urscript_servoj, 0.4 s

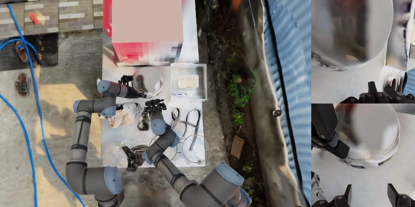R joints -51 -124 -102 -16 71 26, 696 -73 65, 54 2 -84, 12 -99 6, 60. L joints -94 -141 -62 -72 46 1, 750 -20 88, -11 -68 -72, -2 -72 69, 0. Camera 465 -54 1468, 16 -2 -99, -11 -99 0
servoj([-0.8892, -2.1674, -1.7815, -0.2867, 1.2409, 0.4505]) # right
rq_move(80) # right
servoj([-1.6383, -2.4631, -1.0854, -1.2531, 0.8090, 0.0257]) # left
rq_move(254) # left

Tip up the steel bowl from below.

servoj([-1.6397, -2.5229, -1.0950, -1.1846, 0.8087, 0.0236]) # left
